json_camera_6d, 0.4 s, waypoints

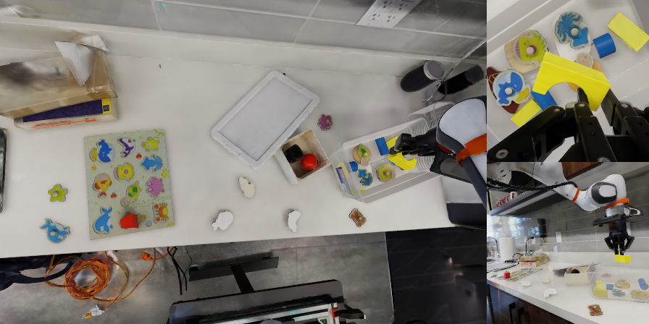R 451 -31 641, -17 19 97, -96 -24 -12, 19. Camera 700, 17 -16 -97
{"arm": {"position": [0.451, -0.031, 0.641], "rotation": [-0.206, 0.953, -0.223, -0.964, -0.237, -0.121], "gripper": 0.019}}

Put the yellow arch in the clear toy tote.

{"arm": {"position": [0.384, 0.019, 0.657], "rotation": [-0.830, 0.508, -0.230, -0.533, -0.844, 0.056], "gripper": 0.000}}
